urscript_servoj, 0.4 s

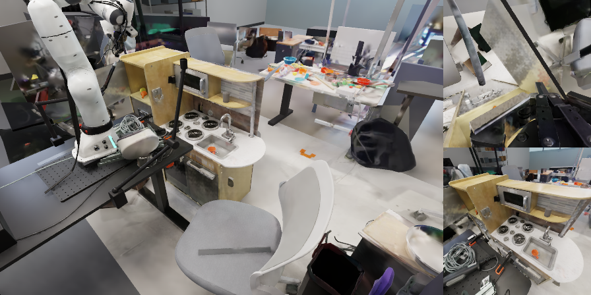R joints -20 -8 57 -125 39 120 33, 361 417 497, -20 43 -88, 30 88 37, 0. Camera -317 -1081 903, 60 54 -60, 67 -74 1
servoj([-0.3518, -0.1433, 1.0012, -2.1773, 0.6868, 2.0953, 0.5699])
rq_move(255)

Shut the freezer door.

servoj([-0.2989, 0.0660, 1.1374, -2.0321, 0.2459, 2.1277, 0.8723])
